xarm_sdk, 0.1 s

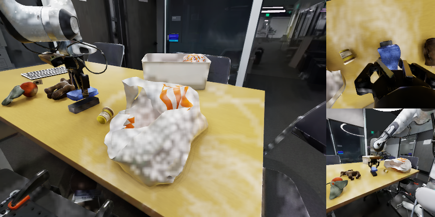R 509 286 69, 2 1 -100, 30 95 2, 56. Camera 52 -302 336, 81 36 -46, 41 -91 1
arm.set_servo_cartesian([509.0, 286.1, 68.7, 179.0, 0.9, 162.4])
arm.set_gripper_position(575)

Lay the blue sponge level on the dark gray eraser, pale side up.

arm.set_servo_cartesian([511.0, 290.5, 50.2, 179.8, 0.0, 163.4])
arm.set_gripper_position(169)
